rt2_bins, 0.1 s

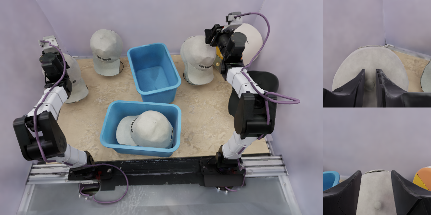R 537 -276 357, 97 20 15, 22 -97 -13, 46. L 463 447 289, 89 45 -7, 44 -89 -13, 16. Camera -171 -28 893, 50 -1 -87, -4 -100 -1

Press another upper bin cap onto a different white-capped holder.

0 128 128 128 128 128 128 125 129 129 126 128 128 128 254
